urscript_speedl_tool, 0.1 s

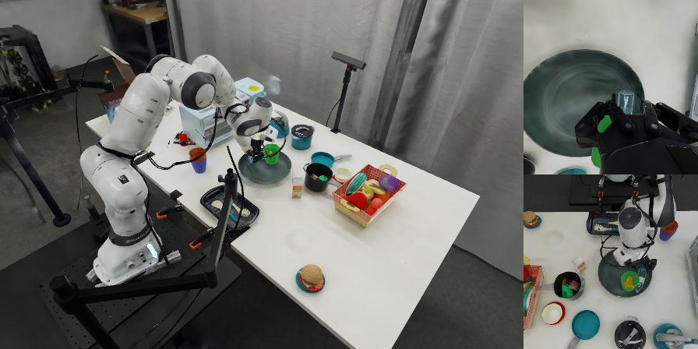R -45 938 1185, -15 97 21, -48 -26 84, 49. Camera 977, 0 66 75, 100 0 0

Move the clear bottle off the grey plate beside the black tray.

speedl(in_tool([0.000, 0.000, 0.000, 0.00, 0.00, 0.00]), a=5)
rq_move(116)
